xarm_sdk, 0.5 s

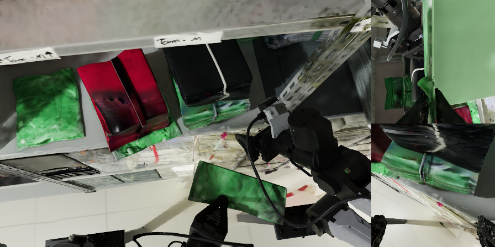R 238 -162 158, 60 43 -68, 46 -87 -14, 94. L 71 -46 212, 77 -58 -26, -27 7 -96, 10. Camera 54 33 824, 31 -4 -95, -13 -99 0
right.set_servo_cartesian([238.0, -161.7, 158.0, -168.3, -46.0, 19.5])
right.set_gripper_position(850)
left.set_servo_cartesian([70.7, -46.2, 211.9, -105.3, -5.8, -125.1])
left.set_gripper_position(87)

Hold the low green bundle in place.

right.set_servo_cartesian([239.0, -161.6, 161.0, -168.3, -46.6, 18.9])
left.set_servo_cartesian([83.6, -4.9, 270.5, -103.6, -4.6, -126.5])
left.set_gripper_position(0)
